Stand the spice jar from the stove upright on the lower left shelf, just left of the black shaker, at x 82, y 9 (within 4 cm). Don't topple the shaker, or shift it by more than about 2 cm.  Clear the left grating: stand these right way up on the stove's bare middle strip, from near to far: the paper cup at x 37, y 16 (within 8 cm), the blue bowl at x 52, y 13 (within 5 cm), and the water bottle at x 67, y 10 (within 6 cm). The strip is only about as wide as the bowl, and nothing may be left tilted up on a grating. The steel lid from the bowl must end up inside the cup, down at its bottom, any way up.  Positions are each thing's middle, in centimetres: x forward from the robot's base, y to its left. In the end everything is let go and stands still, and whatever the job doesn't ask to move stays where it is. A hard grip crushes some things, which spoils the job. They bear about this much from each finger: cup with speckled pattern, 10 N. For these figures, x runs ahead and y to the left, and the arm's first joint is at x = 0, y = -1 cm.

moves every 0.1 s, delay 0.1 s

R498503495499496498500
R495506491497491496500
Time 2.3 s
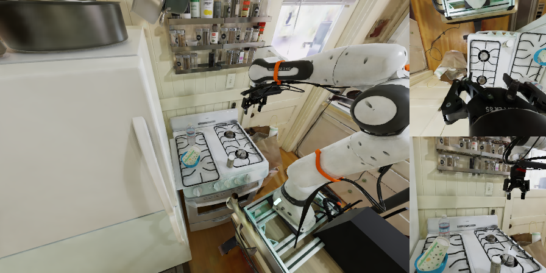C541 R575622435505600493405502469087e621543331

R490515478493480491500
R486522468490470487500
R483527461488462483500
R481529457487458481500
R482530457486456480500
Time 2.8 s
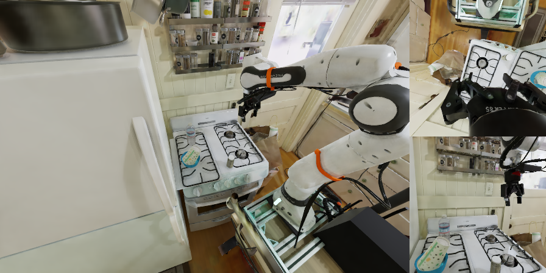C541 R569629426519597487419508442087e619543334

R483529458486456480500
R484529460487456480495
R485529462489456479495
R485529465491456479495
R485529467493456479500
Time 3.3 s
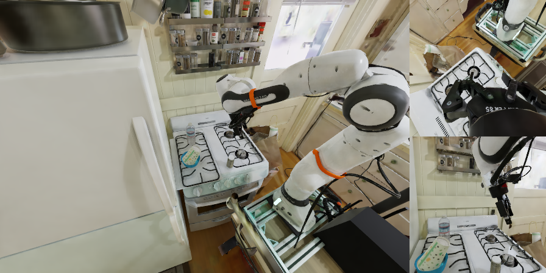C541 R561641409549587492465512407081e612543338

R486529470495456479500
R487529472498456479500
R486530475501456479500
R485532478503455480500
R484534481505455482494
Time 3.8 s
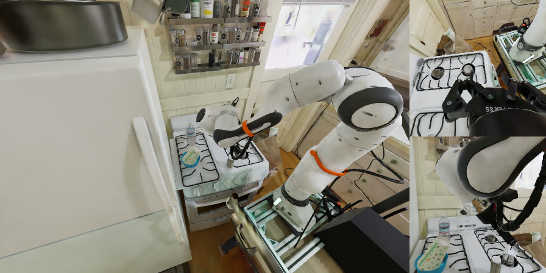C541 R555653396567571523523510403081e604544340

R483536483507454483494
R483536485509454483494
R483536485511454484500
R483537485512456485500
R482537484512457486500
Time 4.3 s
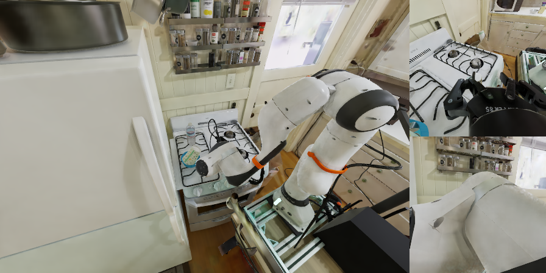C541 R548666389554551567575507434073e596546341

R483534486510462489500
R484531487509467491500
R488522491507476494500
R500500500500500500500
R500500500500500500500
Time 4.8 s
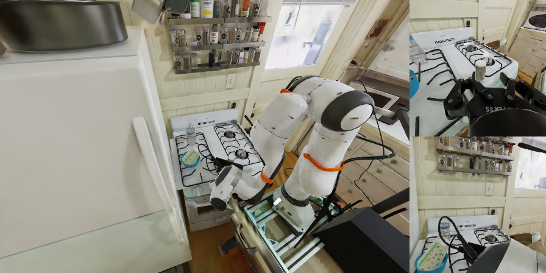C541 R544677385532538587594500466073e586549343

R500495501499503501500
R500495501
R500495501
R500495501
R499499505501501501500
R498502509
R496509517503499500500
R494517524505497499500
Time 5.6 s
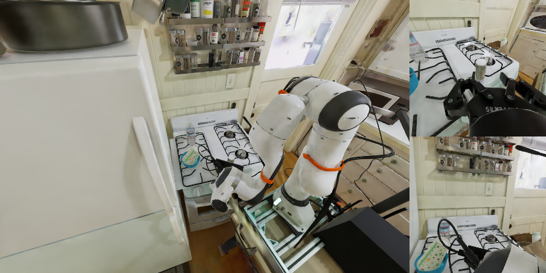C541 R544677386531538587594499466073e584550344

R497522530505497499493
R501525532504498500493
R503521530503499500490
R503517527
R501512520501500501494
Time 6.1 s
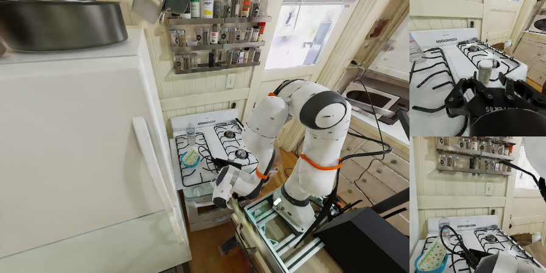C541 R545683395529534589595499469063e578553349

R500509514
R497507509
R496505505
R495505504
R495505503
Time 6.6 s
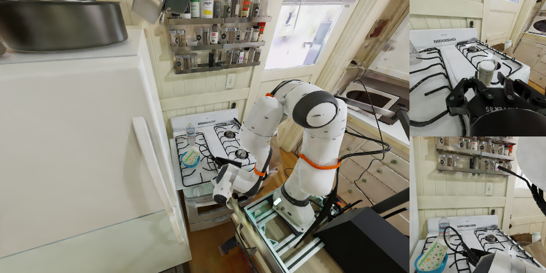C541 R546685399530533589595498469060e577555352

R495505503
R495505503
R497504503
R498503503
R499502502
hold
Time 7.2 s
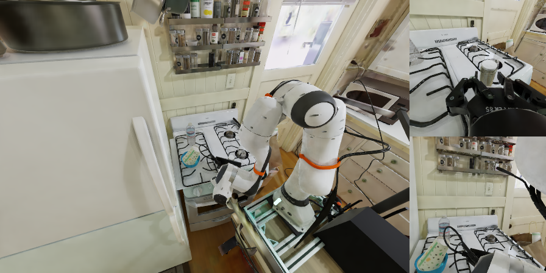C541 R545686400529534590595500469060e576555353

hold
hold
hold
R500499499500500500460
R500499499500500500460
R500499499500500500460
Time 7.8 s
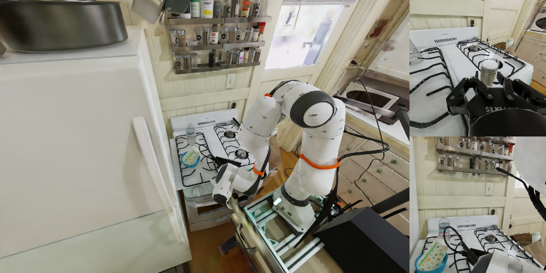C541 R545686400529534590595500469052e576555353

R500499499500500500460
R500499499500500500460
R500499499500500500460
R500499499500500500460
hold
